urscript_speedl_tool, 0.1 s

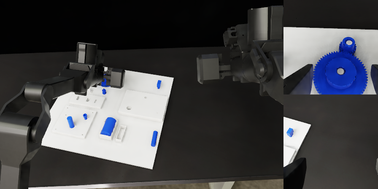R 207 433 494, -5 64 77, 100 -2 8, 58. L -142 653 707, 17 61 78, 98 0 -21, 48. Camera 716, -1 73 68, 100 1 0

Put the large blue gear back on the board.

speedl(in_tool([0.000, 0.000, 0.000, 0.00, 0.00, 0.00]), a=5) # right
rq_move(80) # right
speedl(in_tool([-0.012, 0.001, 0.026, 0.07, -0.01, 0.05]), a=5) # left
rq_move(111) # left
